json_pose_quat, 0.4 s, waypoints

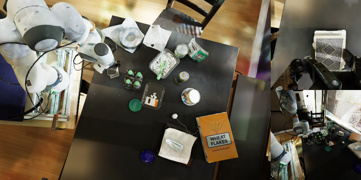R 324 126 29, 2 0 -100, 99 16 2, 62. Camera 511 -173 1207, -1 13 -99, 100 8 0
{"arm": {"position": [0.324, 0.126, 0.029], "rotation": [0.008, 0.649, 0.761, 0.004], "gripper": 0.062}}

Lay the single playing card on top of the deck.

{"arm": {"position": [0.323, 0.127, 0.032], "rotation": [0.006, 0.649, 0.761, 0.003], "gripper": 0.080}}
